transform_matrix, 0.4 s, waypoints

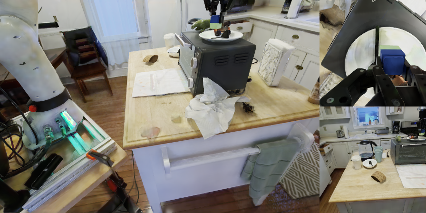R 596 -326 288, -5 -2 -100, 8 100 -2, 32. Camera -41 -652 404, 53 60 -60, 70 -71 -9
matrix: -0.996 0.080 -0.047 0.596 0.081 0.997 -0.021 -0.326 0.045 -0.025 -0.999 0.288; gripper: 0.032

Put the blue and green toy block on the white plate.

matrix: -0.997 0.054 -0.049 0.608 0.054 0.998 0.012 -0.324 0.049 0.009 -0.999 0.274; gripper: 0.000
